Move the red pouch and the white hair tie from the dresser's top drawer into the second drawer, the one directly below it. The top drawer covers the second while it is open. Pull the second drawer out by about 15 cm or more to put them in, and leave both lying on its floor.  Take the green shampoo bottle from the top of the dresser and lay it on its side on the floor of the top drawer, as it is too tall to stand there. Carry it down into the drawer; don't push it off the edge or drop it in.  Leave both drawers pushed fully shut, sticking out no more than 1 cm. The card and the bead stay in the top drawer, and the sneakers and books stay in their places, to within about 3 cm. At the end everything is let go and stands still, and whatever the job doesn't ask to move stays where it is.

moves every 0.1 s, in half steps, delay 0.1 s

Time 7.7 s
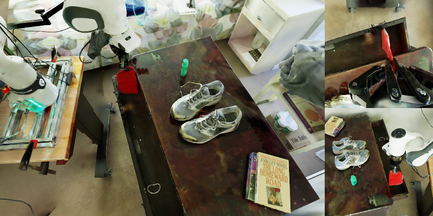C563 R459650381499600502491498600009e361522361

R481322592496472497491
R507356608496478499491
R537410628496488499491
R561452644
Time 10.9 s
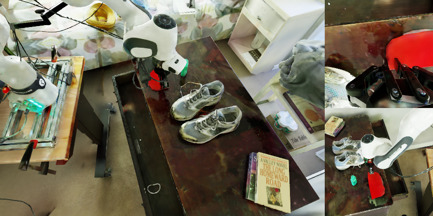C563 R500679370499600500477499597030e407542363

R505486491498500498519
R501488490498500498510
R499492494
R497492495
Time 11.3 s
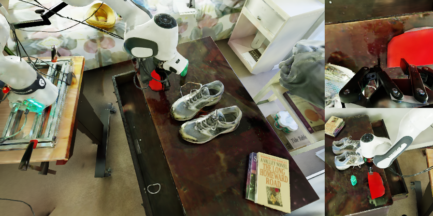C563 R501679369499600500478500598049e407541363

R496494499
R494494499
R494498499
R492500499
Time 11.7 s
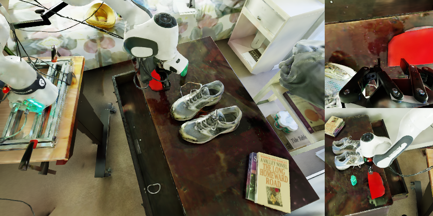C563 R501678368500600500478500598049e406541363

R492500499
R494502499
R496500499
hold
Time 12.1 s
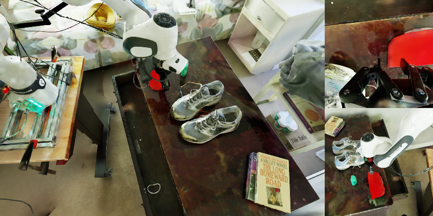C563 R500678368500600500477500597049e406541363

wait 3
R506480503
R511460506
R518432517501504496528
R520412527499506494528
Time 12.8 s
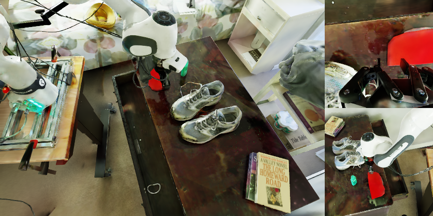C563 R502674369502600500477501597051e404539364

R520420547499520476525
R518434561498532457515
R512458576498542441505
R501478577498544439500
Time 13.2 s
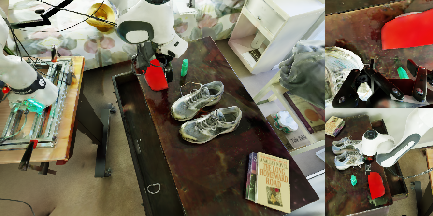C563 R508663376521598497488506599077e398535366

R489490565502534454500
R492494553504530460500
R499490538505526466500
R507494533503528466500
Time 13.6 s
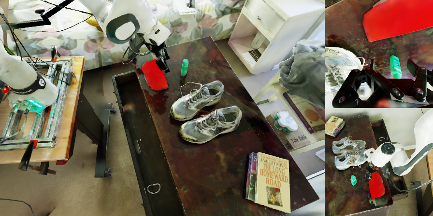C563 R507661386544590492504507600077e392533374

R511490538503528466500
R517496541501528464500
R523496536498522469500
R531494541495524463500
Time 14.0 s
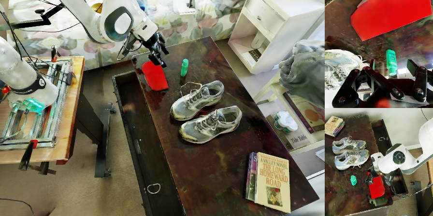C563 R505659392554583489516502599077e388534385

R538494534493522465500
R538492530493518467500
R538494519491512475500
R536494505492508483500
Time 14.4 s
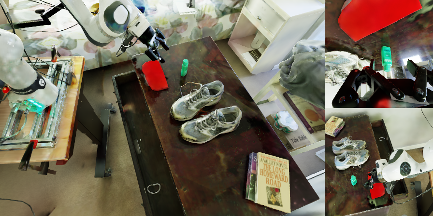C563 R505659398564575483526499596077e382542406

R535492497494506487500
R533488495495504491500
R533486499497502492500
R530488502497502494500
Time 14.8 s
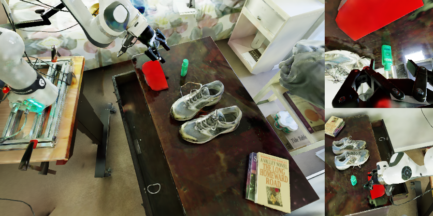C563 R506659397566573481528500596077e380546412

R526492504497500494500
R518498503
R510502501
R504504499
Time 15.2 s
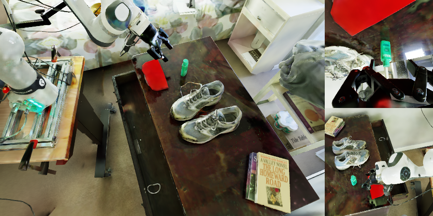C563 R509658398568571480528500596077e381548414

hold
hold
hold
hold
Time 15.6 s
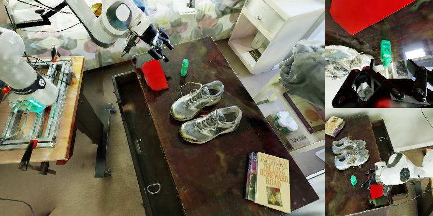C563 R510658397568570479528501596077e382550415

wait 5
R511514495
R526530489504502503500
R542546486e560530492
R557558486
R562560489
R560562490
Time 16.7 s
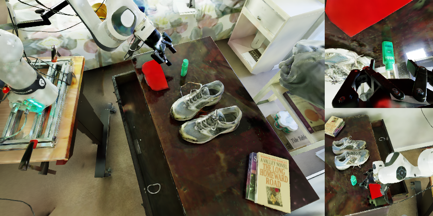C563 R515663394567571480530498595077e388552414

R557564494
R555566496
R551562497
R547558498
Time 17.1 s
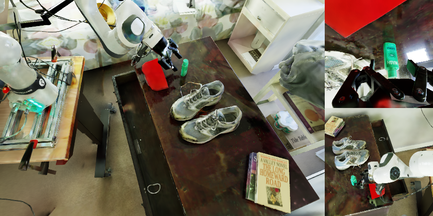C563 R522670392567571480530499595077e396559414

R534544501
R523532505
R513524508
R507518509
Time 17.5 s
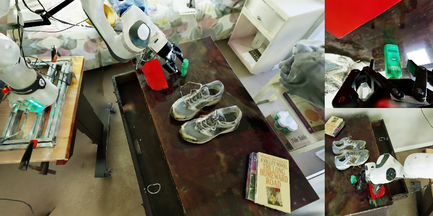C563 R526673391568571480530499596077e400563414

R505518507500498502460
R503518505500498502460
R504516503500498502460
R502512500500498502460
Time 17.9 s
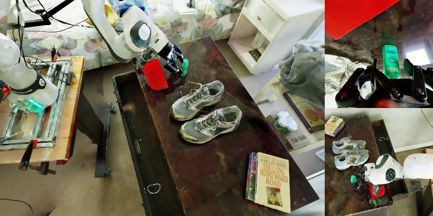C563 R526675392567571480529499596059e401563414

R502506500500500502460
R500502502500500500460
R498500500500500500463
R496500499498500500463
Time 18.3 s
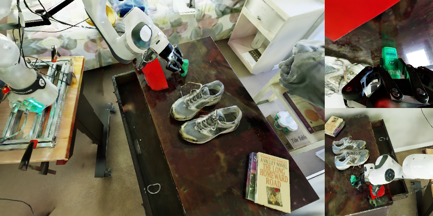C563 R527676392567571480529499596037e402564413

R496500499498500500463
hold
hold
hold
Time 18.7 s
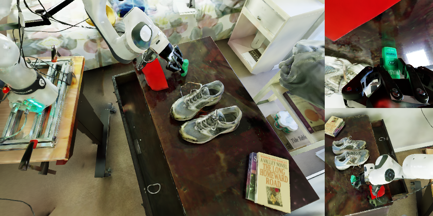C563 R527676392567571480529499596037e402564413

hold
hold
hold
hold
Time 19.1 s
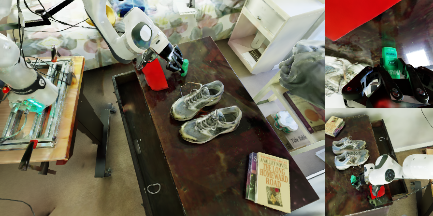C563 R527676392567571480529500596037e401565414

hold
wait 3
R490478497
R483456494
R463426487502498502490
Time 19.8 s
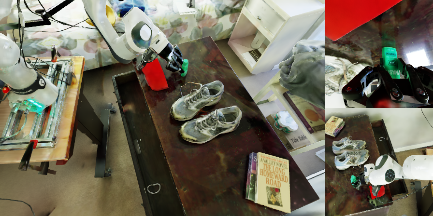C563 R526675392568571479529501596037e400563414

R446400482503498505490
R409406473503484525490
R384434465504476541490
R395444473505472539490
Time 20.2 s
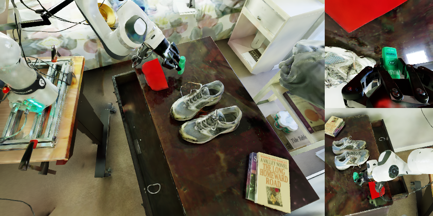C563 R517669388563575479526505596037e397552405

R400446478509468540490
R416426482508466531490
R408438477503466535490
R405446474501468533490
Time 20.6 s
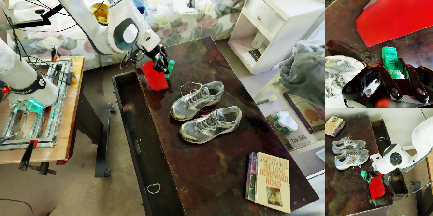C563 R506668385550586489514505599037e396537382

R394456467501466536490
R397464469501466535490
R377470458500462544490
R398470465499466534490
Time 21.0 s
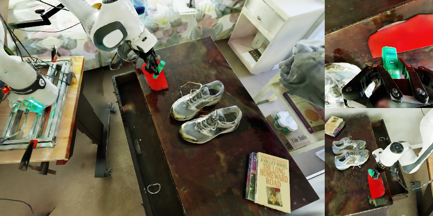C563 R490666380531595496496505600037e387529367

R384474462500462540490
R371480458501456549490
R375506458504460547490
R390528464505466539490
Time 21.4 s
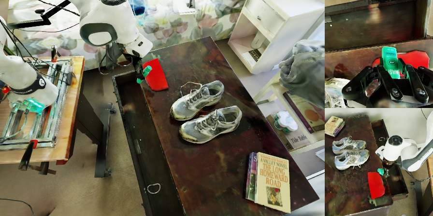C563 R471668374507600498477504597037e381526364

R421564475505478525490
R444592484504488517490
R469606490503494508490
R489612490503496505490
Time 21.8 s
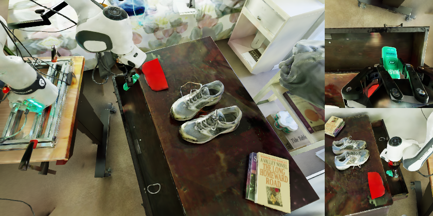C563 R459678371495600498469500595037e383527363

R503606492
R511598493
R519590495
R525584497503500494490
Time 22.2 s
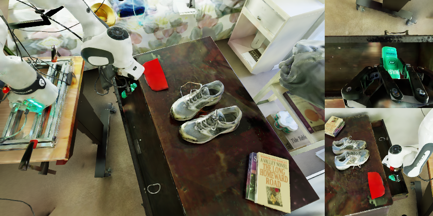C563 R454696370492600498468500595037e397534366

R532572500505500493490
R538562503505500491490
R546548506508500487490
R549536509508500485490
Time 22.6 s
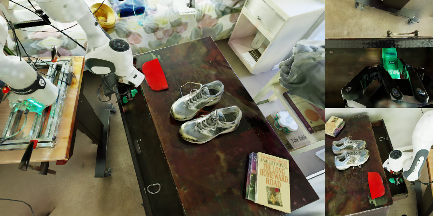C563 R454706370493600498468500595038e405540367

R548530507508500483490
R546532506508500483490
R544534506508498483490
R542534506508498485490
